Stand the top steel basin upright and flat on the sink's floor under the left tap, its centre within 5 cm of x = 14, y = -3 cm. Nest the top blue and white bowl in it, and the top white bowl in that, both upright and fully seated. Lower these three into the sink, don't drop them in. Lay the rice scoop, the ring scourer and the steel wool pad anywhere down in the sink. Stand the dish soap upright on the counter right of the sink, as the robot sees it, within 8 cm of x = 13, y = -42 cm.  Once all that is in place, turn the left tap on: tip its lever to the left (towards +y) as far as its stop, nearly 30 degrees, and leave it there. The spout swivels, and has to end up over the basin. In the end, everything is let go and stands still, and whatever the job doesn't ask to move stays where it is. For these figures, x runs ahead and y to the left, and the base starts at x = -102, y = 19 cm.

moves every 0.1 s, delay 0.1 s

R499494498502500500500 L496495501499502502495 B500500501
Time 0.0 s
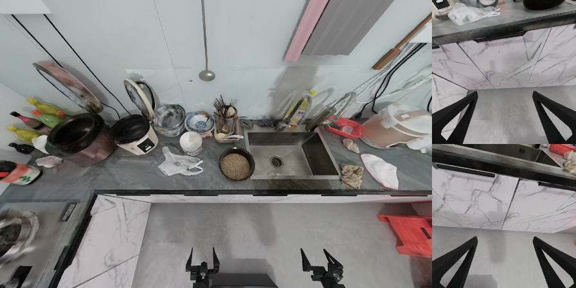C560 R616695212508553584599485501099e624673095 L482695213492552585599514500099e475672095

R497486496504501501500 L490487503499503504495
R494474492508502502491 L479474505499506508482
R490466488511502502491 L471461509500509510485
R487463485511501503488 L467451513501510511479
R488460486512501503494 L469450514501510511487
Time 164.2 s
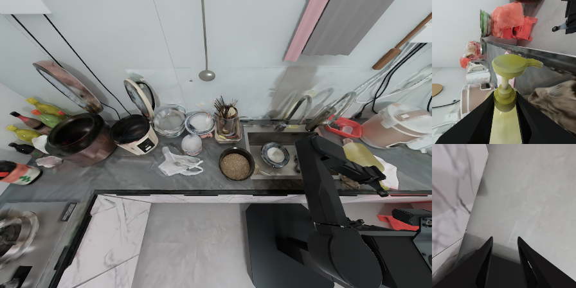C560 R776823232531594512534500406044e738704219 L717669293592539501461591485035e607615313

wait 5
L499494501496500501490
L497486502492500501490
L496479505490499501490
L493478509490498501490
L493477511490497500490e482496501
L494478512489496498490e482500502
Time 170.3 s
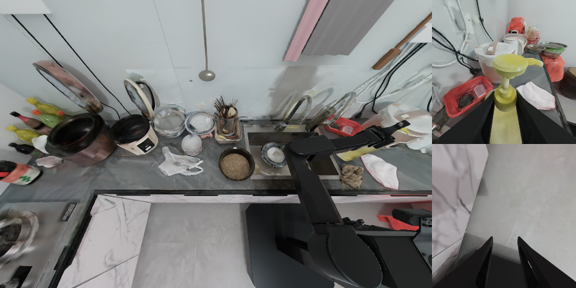C560 R776823232531594512534500406044e738704219 L715633338592526528529500404035e594627315

L500510498
L500508498
L500507498e500498500
L500507498e500498500
L500507498
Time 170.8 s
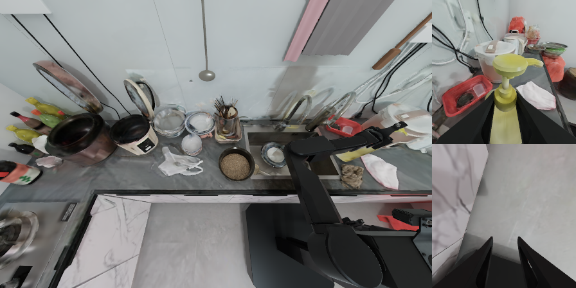C560 R776823232531594512534500406044e738704219 L715635338592526528529499404035e594627315

L499504499
L499503499
L499503499500500500514
L499503500
L499503501
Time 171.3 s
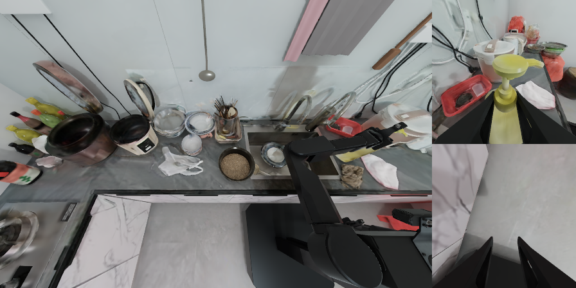C560 R776823232531594512534500406044e738704219 L716636337593526527528499404041e594627315

L499502502500500501491
L499501502500500500490
L499500503500499500494
hold
hold
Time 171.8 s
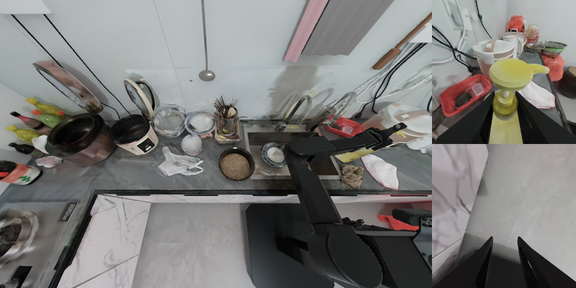C560 R776823232531594512534500406044e738704219 L716636337593527527528500404037e594627315

hold
L500500500500500500505
L500500500500500500505
hold
hold
hold
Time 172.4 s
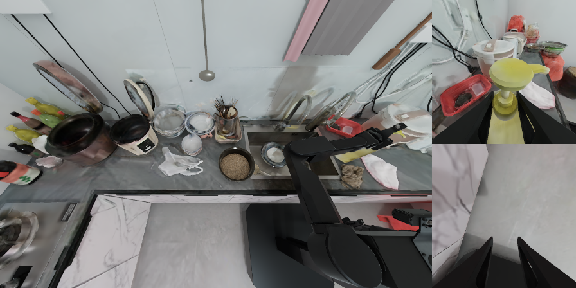C560 R776823232531594512534500406044e738704219 L716636337593527527528499404041e594627315

hold
L500501500500500500506
L500501500500500500506
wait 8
L500500500500500500506
L500501500500500500506
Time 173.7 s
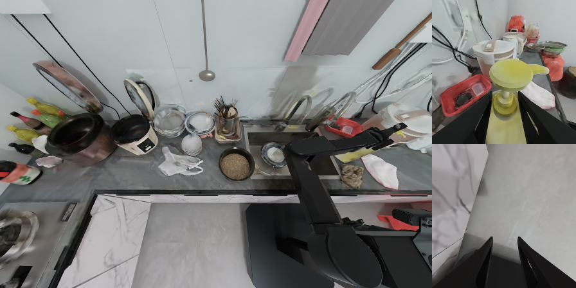C560 R776823232531594512534500406044e738704219 L716636337593527527528500404047e594627315

hold
hold
hold
hold
L500501500500500500515
L500501500500500500515
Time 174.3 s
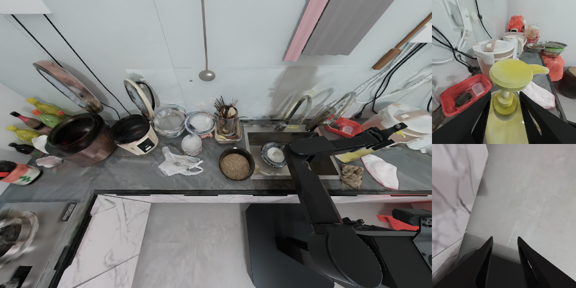C560 R776823232531594512534500406044e738704219 L716636337593527527528500404054e594627315

L500501500500500500508
hold
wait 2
L491497497
L482494495
L473490492
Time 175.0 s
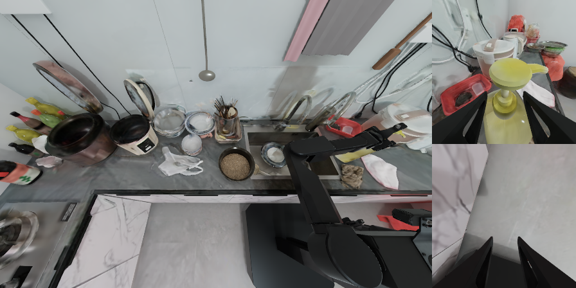C560 R776823232531594512534500406044e738704219 L715636336592527527528499404064e593627315

L468487494
L467489492503501501500
L467494492505501504500
L466502494509502508500
L464507496512503511500
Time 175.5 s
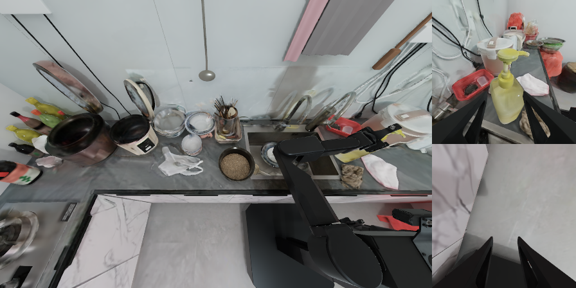C560 R776823232531594512534500406044e738704219 L700633333591530527527504404064e579624314

L463513499512502514491
L463513501513501514491
L465513501513502514489
L467513501513503514494
L468513505513502514492
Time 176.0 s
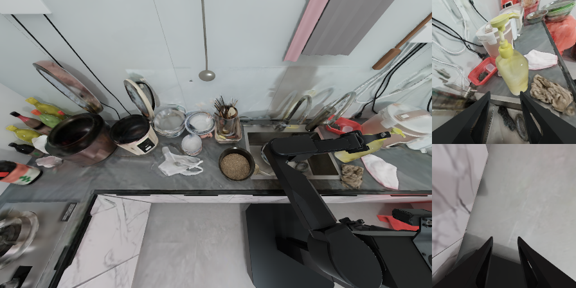C560 R776823232531594512534500406044e738704219 L683640332583546531518530406051e566615310

L469513506513501514495
L470512506513502514492
L471512505512502514494
L472511508513501513492
L472512508512502513495
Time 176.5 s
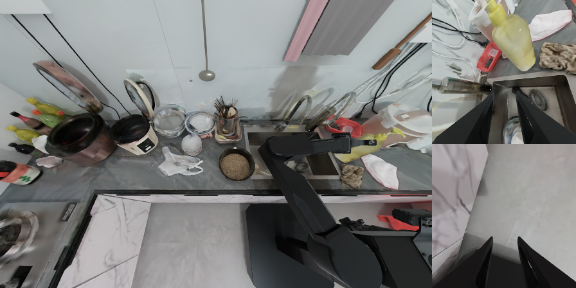C560 R776823232531594512534500406044e738704219 L670646335572557540503554416038e559607306

L472513507512502514492
L472512509513502514495
L474511507512502514492
L474510508512502514495
L475508509512502514492
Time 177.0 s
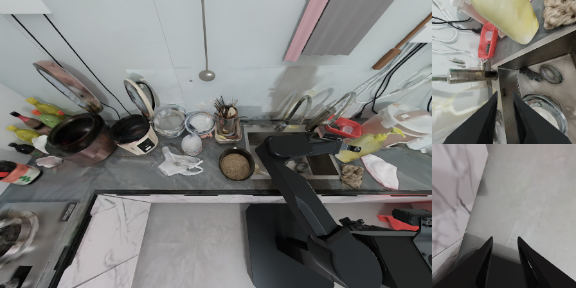C560 R776823232531594512534500406044e738704219 L657653339558564550483569430025e555601303

L475507510512501514494
L477505511513502514493
L478505510512502514500
L479503512512502513500
L480502512512502513500
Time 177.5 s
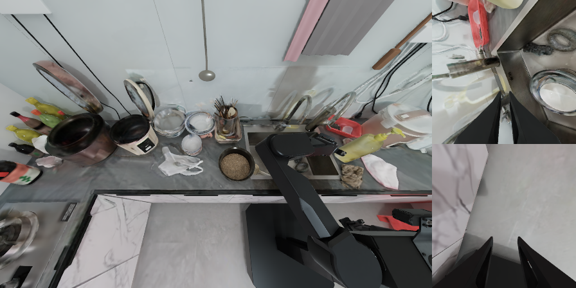C560 R776823232531594512534500406044e738704219 L646656345544565562462576448014e555595301

L480501513512502514500
L481500513512502514500
L483498514512502514495
L485498514512503514495
L486497514513502514500
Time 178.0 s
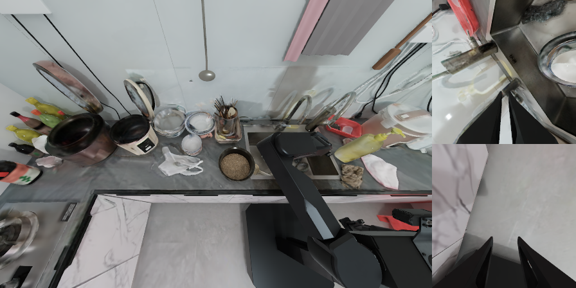C560 R776823232531594512534500406044e738704219 L638657351532561573443574464012e556591299

L487497514513502514500
L491498513512503514500
L490498514512503514500e503504503
L491497516511503513500e500508504
L491500516510502510500
